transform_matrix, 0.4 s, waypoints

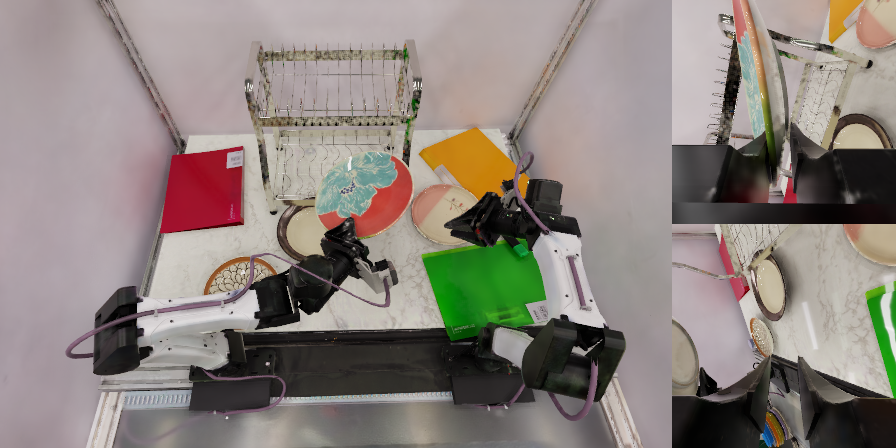R 261 -229 212, 55 60 -58, -25 -54 -80, 27. L 216 14 300, 79 -61 -8, -28 -24 -93, 13. Camera -185 47 970, 52 0 -85, -2 -100 -1
right matrix: 0.795 -0.250 0.553 0.261 -0.588 -0.542 0.601 -0.229 0.149 -0.803 -0.578 0.212; gripper: 0.027
left matrix: -0.545 -0.285 0.788 0.216 -0.754 -0.244 -0.610 0.014 0.366 -0.927 -0.082 0.300; gripper: 0.013

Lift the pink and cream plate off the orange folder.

right matrix: 0.396 -0.489 0.778 0.281 -0.892 -0.405 0.200 -0.294 0.217 -0.773 -0.596 0.130
left matrix: -0.473 -0.349 0.809 0.256 -0.513 -0.637 -0.575 0.018 0.716 -0.687 0.123 0.433; gripper: 0.000
